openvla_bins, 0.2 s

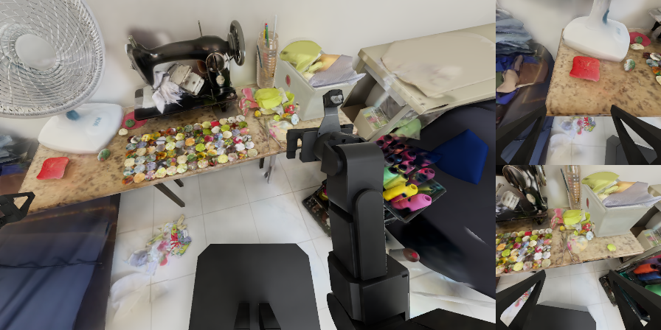R 153 -76 424, -10 -42 90, 99 -10 6, 99. L -627 95 435, -22 -36 91, 96 -25 13, 99. Base. Camera 500, 0 -50 -87

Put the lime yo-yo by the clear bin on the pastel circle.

128 128 128 128 128 128 254 128 128 128 128 128 128 253 136 128 127
